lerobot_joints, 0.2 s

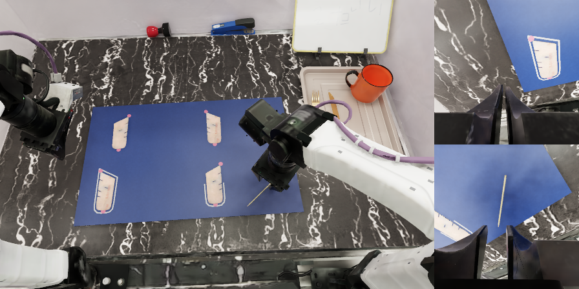R joints 42 93 68 -62 12 80, 220 -114 81, 19 -12 -97, -62 -78 -3, 24. L joints 13 90 74 -65 4 27, 267 369 120, 15 -5 -99, -26 -97 1, 0. Camera 2 -1 702, 44 2 -90, 2 -100 -1
{"right_j1.pos": 41.6, "right_j2.pos": 92.8, "right_j3.pos": 68.4, "right_j4.pos": -61.9, "right_j5.pos": 12.4, "right_j6.pos": 79.6, "right_grip.pos": 26, "left_j1.pos": 12.9, "left_j2.pos": 90.4, "left_j3.pos": 74.1, "left_j4.pos": -65.1, "left_j5.pos": 4.3, "left_j6.pos": 26.6, "left_grip.pos": 0}

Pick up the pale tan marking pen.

{"right_j1.pos": 45.4, "right_j2.pos": 94.4, "right_j3.pos": 69.8, "right_j4.pos": -65.5, "right_j5.pos": 13.2, "right_j6.pos": 89.0, "right_grip.pos": 25, "left_j1.pos": 12.9, "left_j2.pos": 90.4, "left_j3.pos": 74.1, "left_j4.pos": -65.1, "left_j5.pos": 4.3, "left_j6.pos": 26.6, "left_grip.pos": 0}
